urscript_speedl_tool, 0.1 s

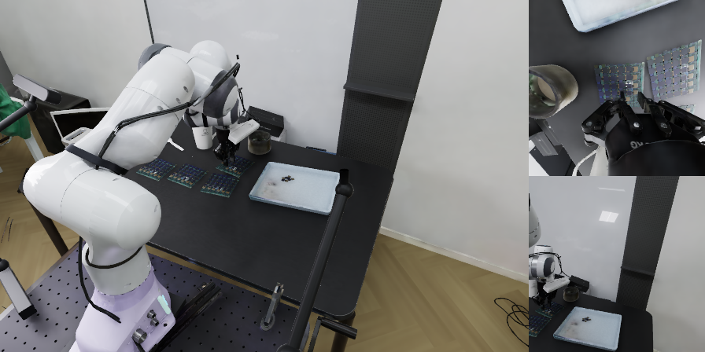R -151 831 1120, 0 100 0, -59 0 -80, 35. Camera 862, -1 63 78, 100 1 0

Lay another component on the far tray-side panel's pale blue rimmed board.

speedl(in_tool([0.003, -0.009, 0.001, 0.00, 0.00, 1.51]), a=5)
rq_move(154)
